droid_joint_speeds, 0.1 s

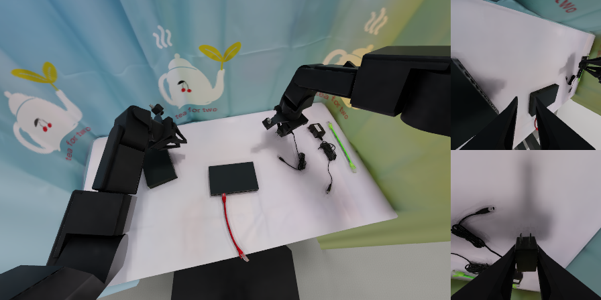R joints -68 20 98 -50 -9 65 13, 617 -180 54, -1 1 -100, 89 45 -1, 30. L joints 17 -14 -7 86 48 19 -89, 545 183 89, 13 -54 -83, 14 -82 55, 28. Torso joints 41. Base. Camera 219 28 593, 51 1 -86, -1 -100 -2

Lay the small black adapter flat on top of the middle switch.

[-0.15, -0.19, 0.43, -0.35, 1.15, -0.17, -1.36, 0.77, 0.00, 0.00, 0.00, 0.00, 0.00, 0.00, 0.00, 0.70, 0.000, 0.000, 0.000, 0.00]
